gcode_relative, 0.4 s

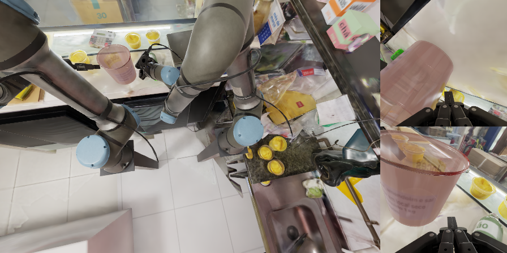R 476 142 84, 68 52 -51, 71 -63 30, 0. L 494 374 86, 40 -75 -52, 51 65 -55, 0. Camera -116 4 751, 29 -12 -95, -15 -99 8

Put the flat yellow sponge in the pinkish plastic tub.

T1 G91 G1 X-0.4 Y0.1 Z0.5 A0.0 B0.0 C0.0 S40.2
T2 G91 G1 X-4.5 Y33.7 Z14.1 A2.7 B1.2 C7.4 S40.4
